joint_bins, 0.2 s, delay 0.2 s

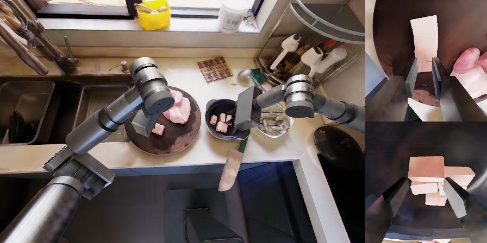R joints -21 79 13 -83 -111 -76 -3, 527 -74 45, 11 32 -94, -95 31 -1, 44. L joints -135 -84 143 -102 -42 122 -132, 482 243 100, 2 5 -100, 91 -41 0, 17. Camera 249 172 654, 40 -6 -92, -4 -100 5

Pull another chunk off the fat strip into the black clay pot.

134 127 131 124 133 122 130 139 128 128 128 128 128 128 128 51
